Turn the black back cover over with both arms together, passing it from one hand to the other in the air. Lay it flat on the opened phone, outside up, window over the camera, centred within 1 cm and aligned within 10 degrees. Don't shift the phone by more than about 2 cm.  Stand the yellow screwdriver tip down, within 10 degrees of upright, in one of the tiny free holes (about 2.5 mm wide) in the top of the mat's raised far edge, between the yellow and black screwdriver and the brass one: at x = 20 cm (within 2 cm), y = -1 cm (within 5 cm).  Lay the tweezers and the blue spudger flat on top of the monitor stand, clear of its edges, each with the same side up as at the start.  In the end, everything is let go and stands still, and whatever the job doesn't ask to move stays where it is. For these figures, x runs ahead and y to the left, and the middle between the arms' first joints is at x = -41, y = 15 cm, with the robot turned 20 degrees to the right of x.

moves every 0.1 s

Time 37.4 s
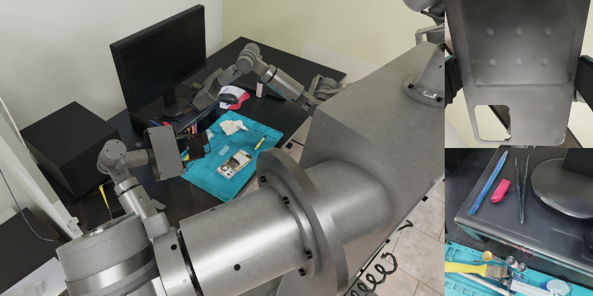C546 R462686491432570519527500596095e585669468 L477683431580526553469442575072e467689335

L491505493497491483500e525503494
L493507493497493485500e521502495
L494507494497494487500e518501496
L496507495498495489500e515500497
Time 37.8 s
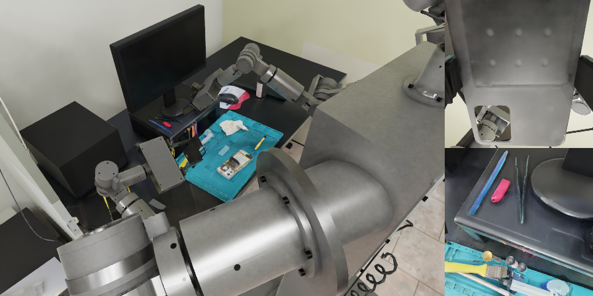C546 R462686491432570519527500596095e585669468 L474685428578512561450454573072e476690333

L497505495498497492500e511500497
L498503497499498496500e505500499
Le502500499
hold
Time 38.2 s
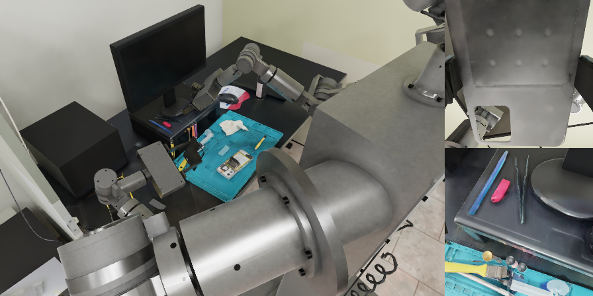C546 R462686491432570519527500596095e585669468 L473686427577508563445458573072e478690332

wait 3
R500504496497501500500e501502498
R502513483487503500500e502504492
R504523467473505500500e503508485
R507529452462507500500e505510479
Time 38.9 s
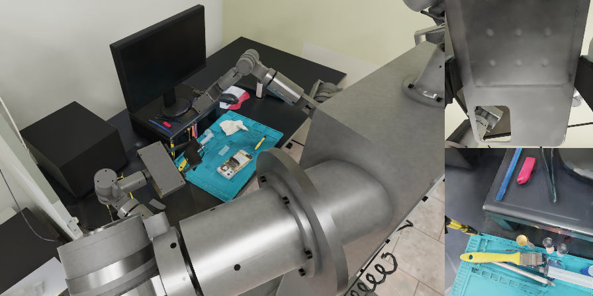C546 R463693481432573502532528590095e586671463 L473686427577508563445458573072e478690332

R509530439453509498500e506512474
R511526431446511496500e507512470
R513516429441512495500e509513468
R514506433438512494500e511513467
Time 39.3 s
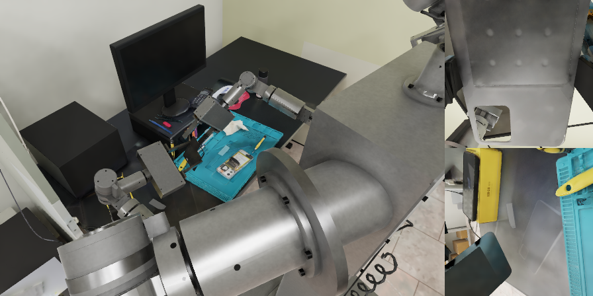C546 R468701452432558455547581534095e589676451 L473686427577508563445458573072e478690332

R514496443437512493500e511511467
R515490455439512492500e512510468
R514487470444510492500e512509471
R513488483450509494500e511507475
